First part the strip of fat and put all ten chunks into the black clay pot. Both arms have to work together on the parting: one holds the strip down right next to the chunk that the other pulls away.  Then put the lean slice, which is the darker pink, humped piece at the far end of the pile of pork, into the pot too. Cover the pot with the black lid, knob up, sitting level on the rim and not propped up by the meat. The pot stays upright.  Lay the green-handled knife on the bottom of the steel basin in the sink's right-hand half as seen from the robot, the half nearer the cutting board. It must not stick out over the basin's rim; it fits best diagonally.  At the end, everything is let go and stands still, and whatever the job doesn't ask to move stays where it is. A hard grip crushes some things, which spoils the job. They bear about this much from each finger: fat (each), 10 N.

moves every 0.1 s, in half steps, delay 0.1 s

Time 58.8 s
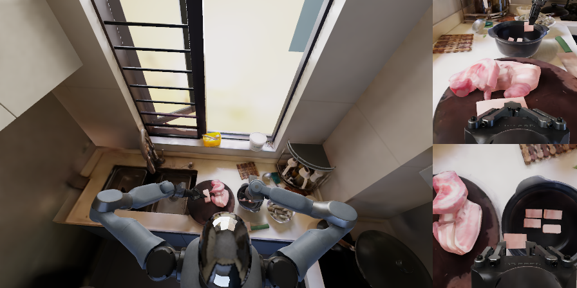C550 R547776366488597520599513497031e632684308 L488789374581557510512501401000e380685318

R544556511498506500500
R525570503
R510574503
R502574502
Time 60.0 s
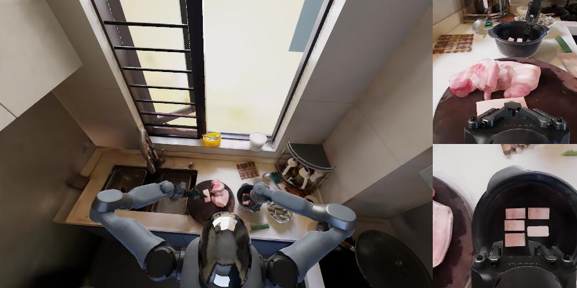C550 R554789368488598518599513492044e633687306 L488789374582557510512501401000e380685318

R500464500
R500476500
R500482500
R500484498
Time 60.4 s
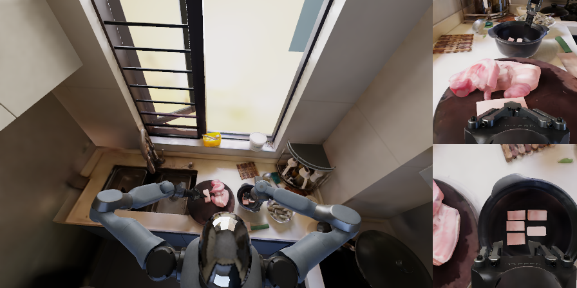C550 R554783368488598519599513493044e634684304 L488789374582557510512501401000e380685318

R500482500
R500486500
R502488500
R502490498
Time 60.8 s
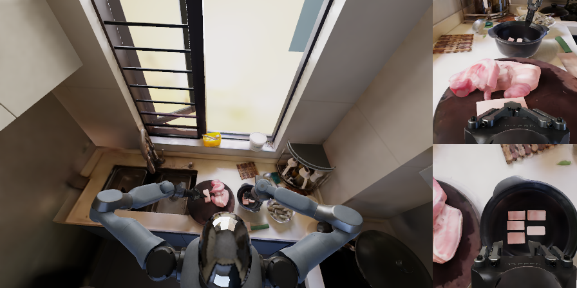C550 R554780368488598519599513493044e635683303 L488789374582557510512501401000e380685318

R500490500
R500490500
R500492500
hold
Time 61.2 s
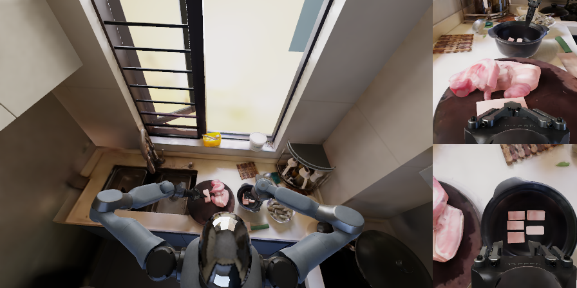C550 R555778368488598519599513493044e635683303 L488789374582557510512501401000e380685318

hold
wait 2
R476500501502496498500
R452500500504494498500
R431498498506490497500
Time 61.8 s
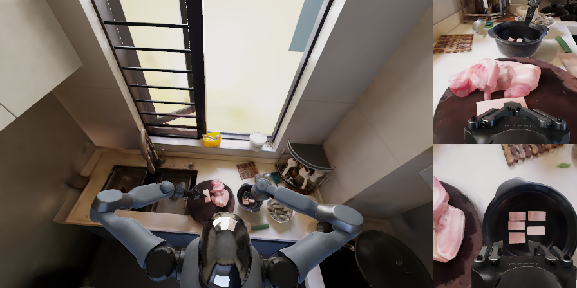C550 R552778368489597520599512494044e633682305 L488789374582557510512501401000e380685318

R431500498504490498500
R427500499504490498500
R429500498504492498500
R429500498504490498500
